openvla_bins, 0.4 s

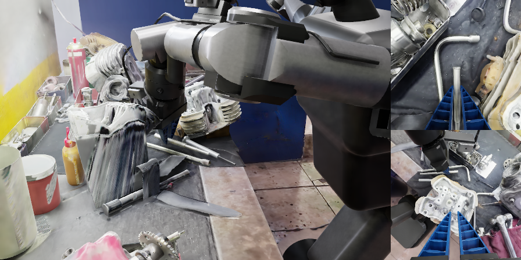R 22 -198 1027, -28 96 5, -76 -26 60, 11. L -68 21 966, -6 73 68, 61 -52 61, 12. Camera 432, 0 -92 -40

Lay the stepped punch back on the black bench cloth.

128 128 128 128 128 128 25 127 132 131 128 128 128 0
